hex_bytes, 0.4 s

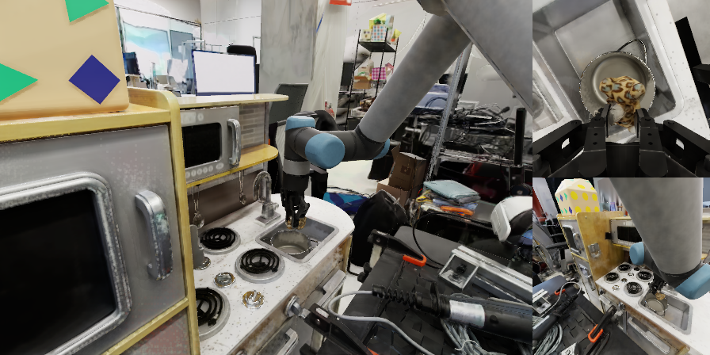R 92 397 696, 0 100 0, 43 0 -90, 26. Camera 478, 1 36 93, 100 -4 0

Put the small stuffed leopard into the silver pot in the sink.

8097AD9FE800800800D95
